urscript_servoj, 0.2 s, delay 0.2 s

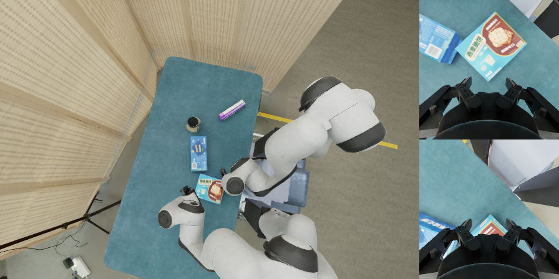R joints 6 9 38 -149 -14 154 149, 305 63 86, 0 -1 -100, -67 75 -1, 85. L joints 7 18 -10 -132 -12 136 101, 471 192 79, -22 -18 -96, -65 76 0, 85. Camera 411 38 1092, 5 -18 -98, -98 -22 0
servoj([0.0963, 0.1515, 0.6657, -2.5963, -0.2424, 2.6964, 2.6023]) # right
rq_move(0) # right
servoj([0.1147, 0.3071, -0.1673, -2.2971, -0.2037, 2.3783, 1.7670]) # left
rq_move(0) # left

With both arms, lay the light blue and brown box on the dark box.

servoj([0.1365, 0.2121, 0.6250, -2.5713, -0.3119, 2.7302, 2.6823]) # right
servoj([0.1232, 0.3385, -0.1627, -2.2644, -0.2063, 2.3677, 1.7753]) # left
